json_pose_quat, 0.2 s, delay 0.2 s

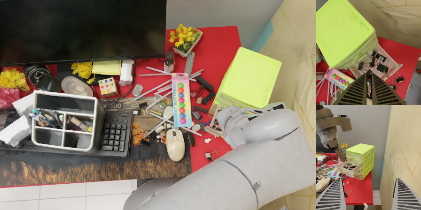R 352 -267 250, 93 -2 -38, -1 -100 2, 119. L 589 -130 180, 32 -16 -94, -89 -38 -24, 9. Camera 429 84 841, 32 -2 -95, -7 -100 0
{"right": {"position": [0.352, -0.267, 0.250], "rotation": [0.010, 0.830, 0.000, 0.557], "gripper": 0.119}, "left": {"position": [0.589, -0.130, 0.180], "rotation": [0.026, -0.810, 0.558, -0.178], "gripper": 0.009}}

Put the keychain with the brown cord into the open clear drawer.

{"left": {"position": [0.590, -0.146, 0.136], "rotation": [0.023, -0.800, 0.572, -0.178], "gripper": 0.006}}
